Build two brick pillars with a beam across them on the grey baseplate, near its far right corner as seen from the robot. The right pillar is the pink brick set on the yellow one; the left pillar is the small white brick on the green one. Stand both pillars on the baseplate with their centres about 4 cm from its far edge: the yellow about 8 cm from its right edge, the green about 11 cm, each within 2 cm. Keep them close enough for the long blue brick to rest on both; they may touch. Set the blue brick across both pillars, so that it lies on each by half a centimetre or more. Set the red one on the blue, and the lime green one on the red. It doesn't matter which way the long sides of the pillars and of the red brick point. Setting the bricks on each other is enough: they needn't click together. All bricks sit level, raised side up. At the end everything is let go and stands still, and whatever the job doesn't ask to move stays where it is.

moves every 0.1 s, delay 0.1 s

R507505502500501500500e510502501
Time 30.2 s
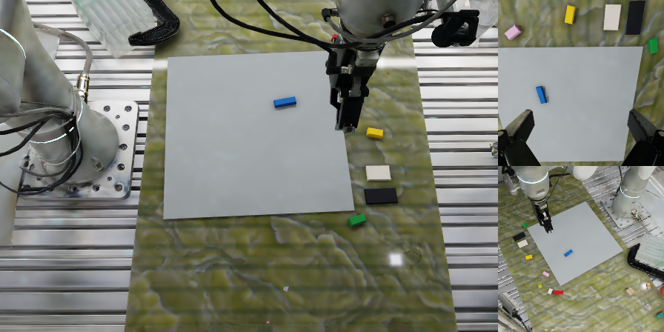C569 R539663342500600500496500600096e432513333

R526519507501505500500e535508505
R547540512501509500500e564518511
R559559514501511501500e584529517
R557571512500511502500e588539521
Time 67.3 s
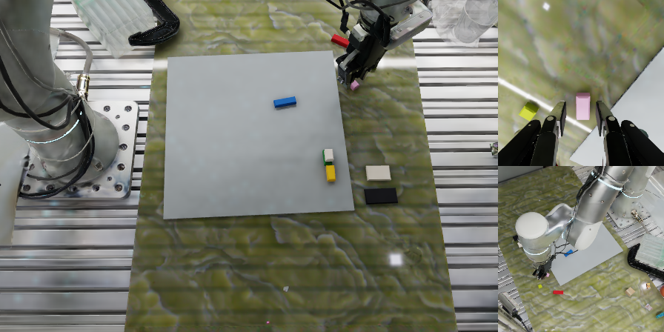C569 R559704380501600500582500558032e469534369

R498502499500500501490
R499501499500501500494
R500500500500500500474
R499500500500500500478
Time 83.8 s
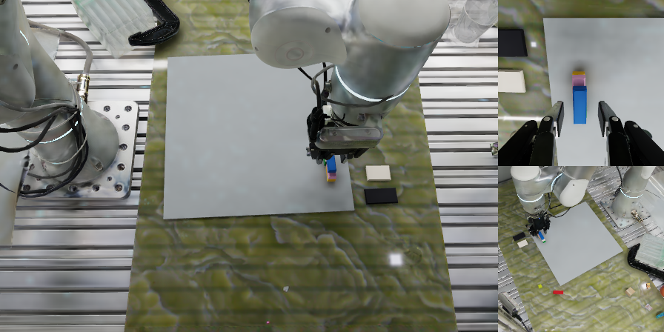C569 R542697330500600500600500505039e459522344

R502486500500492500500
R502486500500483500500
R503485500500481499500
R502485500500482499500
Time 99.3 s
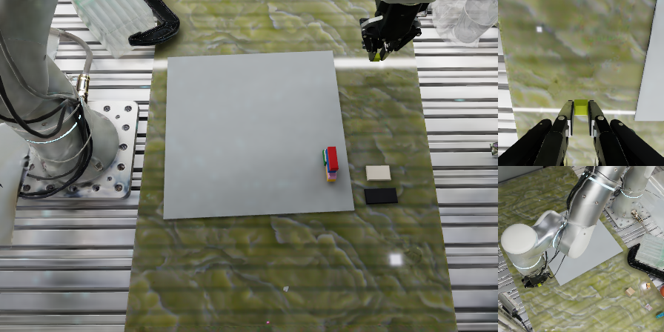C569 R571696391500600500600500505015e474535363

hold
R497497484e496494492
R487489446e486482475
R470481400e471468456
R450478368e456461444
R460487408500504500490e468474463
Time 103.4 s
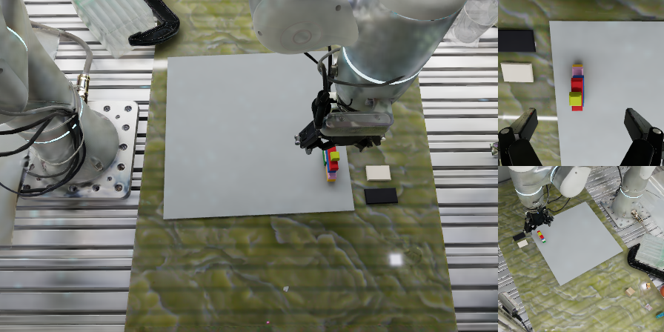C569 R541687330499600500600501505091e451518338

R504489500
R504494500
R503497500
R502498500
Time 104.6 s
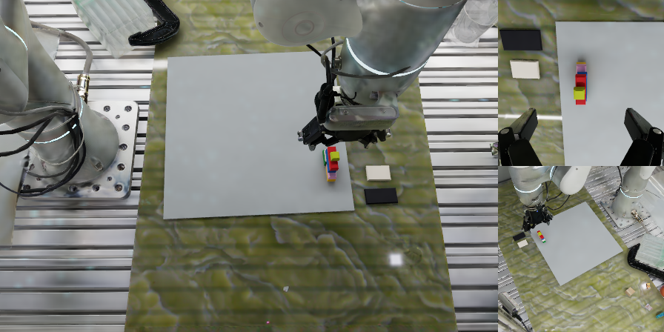C569 R542683330500600500600500504091e446517337

R480436566e437483494
R484440561501496497500e442487492
R494466534501496497500e468494494
R498491510
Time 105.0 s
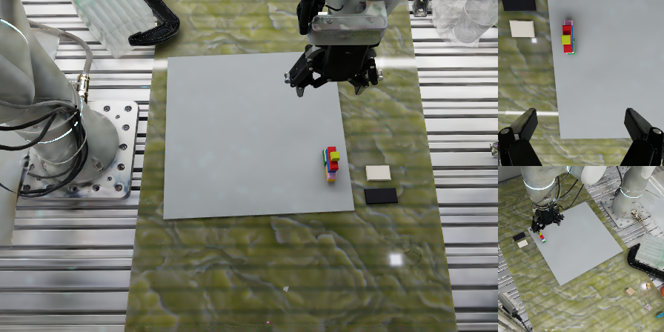C569 R536664349500600500600500505091e430512336

R498501501
hold
hold
hold
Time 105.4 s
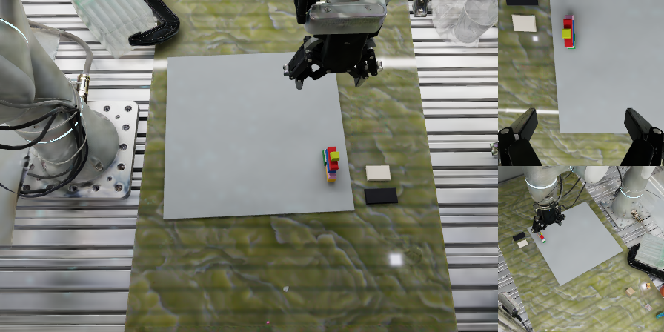C569 R535663350501600500600499505091e428512335

hold
hold
hold
hold
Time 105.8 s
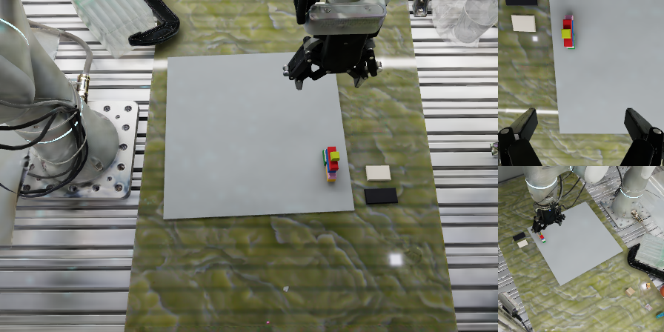C569 R535663350500600500600500505091e428512335

hold
hold
hold
hold
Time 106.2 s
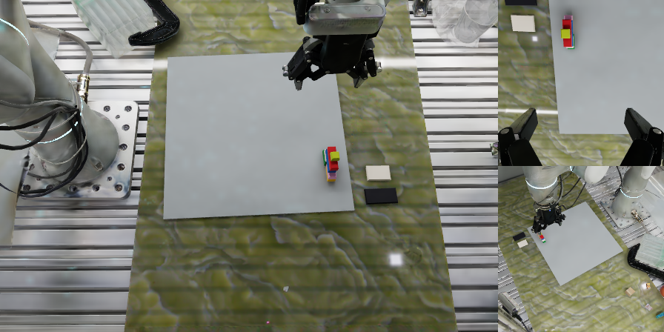C569 R535663350500600500600500505091e428512335

done
